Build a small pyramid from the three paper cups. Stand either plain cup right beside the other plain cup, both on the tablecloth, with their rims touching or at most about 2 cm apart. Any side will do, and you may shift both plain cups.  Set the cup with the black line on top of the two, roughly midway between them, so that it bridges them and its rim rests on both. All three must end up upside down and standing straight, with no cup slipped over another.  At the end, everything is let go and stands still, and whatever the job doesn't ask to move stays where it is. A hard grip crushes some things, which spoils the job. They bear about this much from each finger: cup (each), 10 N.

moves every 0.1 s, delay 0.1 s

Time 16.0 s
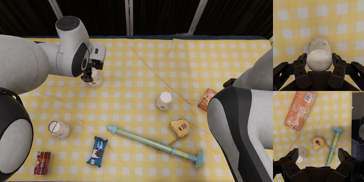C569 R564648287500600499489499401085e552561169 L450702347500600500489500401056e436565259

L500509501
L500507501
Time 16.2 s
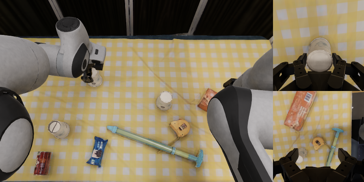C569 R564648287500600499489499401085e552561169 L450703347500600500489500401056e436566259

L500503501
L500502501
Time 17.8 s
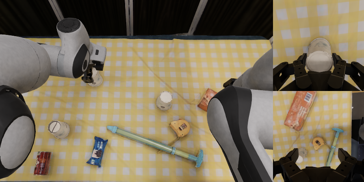C569 R564648287500600499489499401085e552561169 L450703348500600501489501401056e436565259

L523475488
L531484484
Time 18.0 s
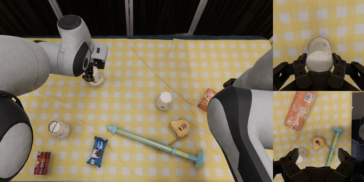C569 R564648287500600499489499401085e552561169 L455697346500600501489501401056e437564255

L531493483
L528498485
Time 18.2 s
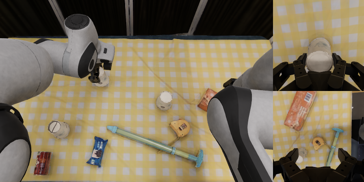C569 R564648287500600499489499401085e552561169 L462696343500600500489500401056e438562253

L529497486
L530497485
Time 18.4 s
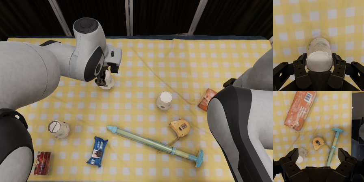C569 R564648287500600499489499401085e552561169 L468696340500600500489500401056e440562252

L530498485
L530498486
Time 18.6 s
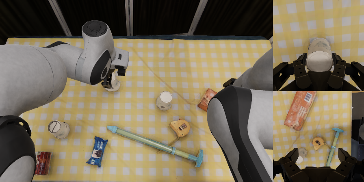C569 R564648287500600499489499401085e552561169 L475697337500600500489500401056e441562251

L530497486
L529498486
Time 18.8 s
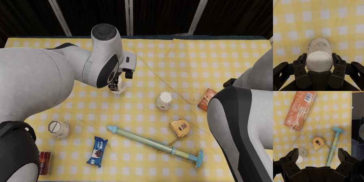C569 R564648287500600499489499401085e552561169 L481697334500600500489500401056e443562250

L529498485
L529498486
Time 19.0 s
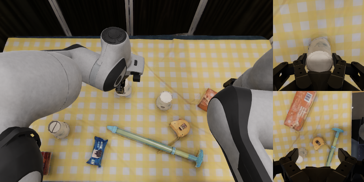C569 R564648287500600499489499401085e552561169 L488697331500600500489500401056e445562250

L527498487
L517499492
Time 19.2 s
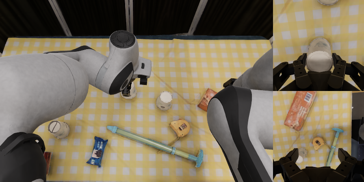C569 R564648287500600499489499401085e552561169 L494697328500600500489500401056e446562249

L512499495
L511499496
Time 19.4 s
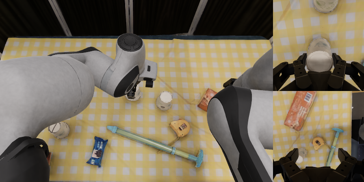C569 R564648287500600499489499401085e552561169 L496697327500600500489500401056e447562249

L515498494
L513498495
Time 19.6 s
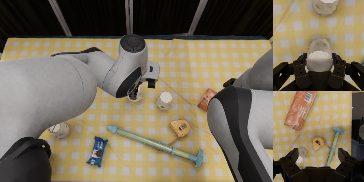C569 R564648287500600499489499401085e552561169 L500697325500600500489500401056e448562249

L508498497
L506498497
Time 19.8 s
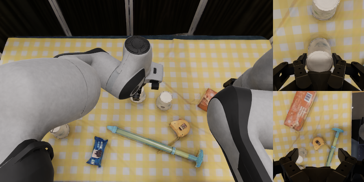C569 R564648287500600499489499401085e552561169 L501697325500600501489501401056e448562249

L506498496
L506498496
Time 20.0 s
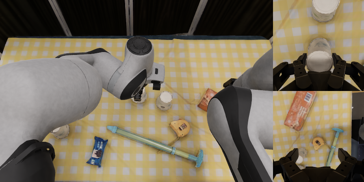C569 R564648287500600499489499401085e552561169 L503697324500600501489501401056e449562249

L506498497
L505499498
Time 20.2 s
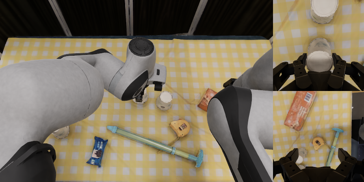C569 R564648287500600499489499401085e552561169 L504697323500600501489501401056e449562249

L503499499
L501498499
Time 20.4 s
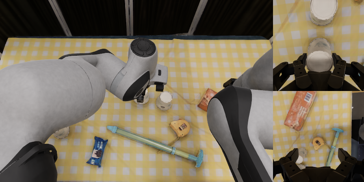C569 R564648287500600499489499401085e552561169 L505697323500600500489500401056e449563249

L500497500
L499497500
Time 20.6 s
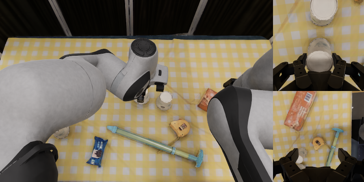C569 R564648287500600499489499401085e552561169 L505697323500600500489500401056e449563249

L499497499
L499498499
L499498500
hold
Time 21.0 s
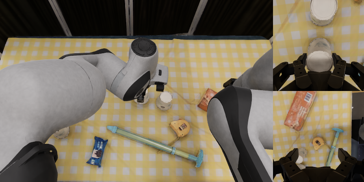C569 R564648287500600499489499401085e552561169 L505697323500600500489500401056e449563249

hold
hold
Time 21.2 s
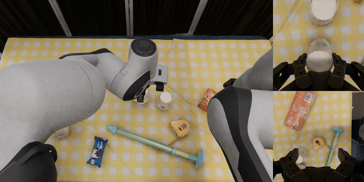C569 R564648287500600499489499401085e552561169 L505697323500600500489500401056e449563249

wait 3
L507503498
L513506498
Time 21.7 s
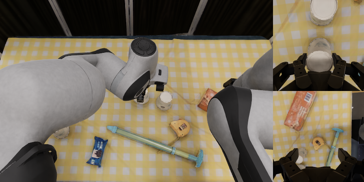C569 R564648287500600499489499401085e552561169 L505697323500600500489500401056e450563249

L516509498
L510507501
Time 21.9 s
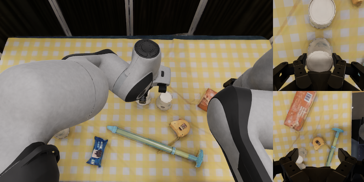C569 R564648287500600499489499401085e552561169 L509698322500600500488500401056e451563250

L505506502
L504506502
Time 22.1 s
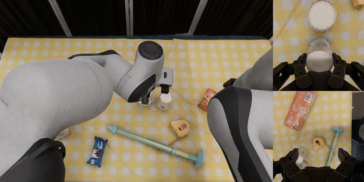C569 R564648287500600499489499401085e552561169 L509699322500600500489500401056e452564251

L505508501
L506509501
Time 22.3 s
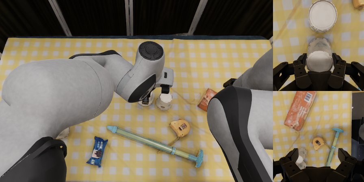C569 R564648287500600499489499401085e552561169 L510701322500600500489500401056e452565252

L505506501
L503506501
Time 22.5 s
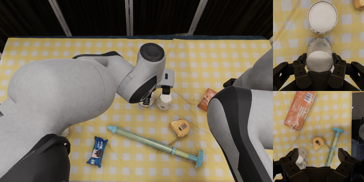C569 R564648287500600499489499401085e552561169 L511702322500600500489500401056e453565253

L502506501
L501505502500500500529
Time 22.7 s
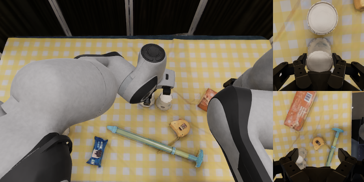C569 R564648287500600499489499401085e552561169 L511703322500600500489500401056e453566253

L501502502500500500529
L501501502500500500526
